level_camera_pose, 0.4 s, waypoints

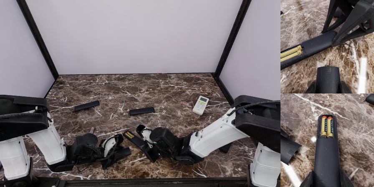R 13 644 355, -58 65 49, 65 0 76, 37. L -83 648 326, 81 48 34, 38 0 -92, 36. Camera 663, 0 68 74, 100 1 0
R503661339442565549565500576037 L479662331581548534538500408036

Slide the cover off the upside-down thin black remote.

R503662341443561554569500572000 L479662331581548533538500408031
